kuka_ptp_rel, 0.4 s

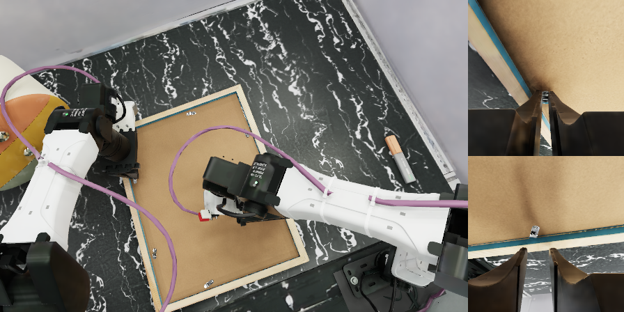R joints 47 101 73 -64 1 -29, 207 -116 69, -1 -5 -100, 97 -24 1, 24. L joints -19 131 108 -62 4 -1, 398 157 26, 6 -10 -99, -30 -95 8, 7. Camera 142 2 757, 27 -10 -96, -35 -94 0

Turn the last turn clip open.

R: PTP_REL {A1 0.38, A2 0.10, A3 -1.91, A4 1.36, A5 -0.12, A6 -2.77}
R: GRIP(25.1)
L: GRIP(0.0)
